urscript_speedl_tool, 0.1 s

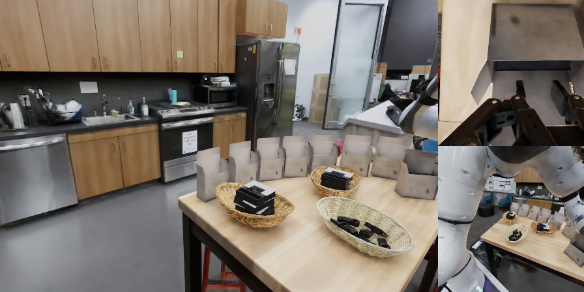R 811 308 873, 30 78 54, -87 0 49, 36. Camera 423, 0 31 95, 100 -1 0

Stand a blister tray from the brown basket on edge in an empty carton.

speedl(in_tool([0.000, 0.000, 0.000, 0.00, 0.00, 0.00]), a=5)
rq_move(152)
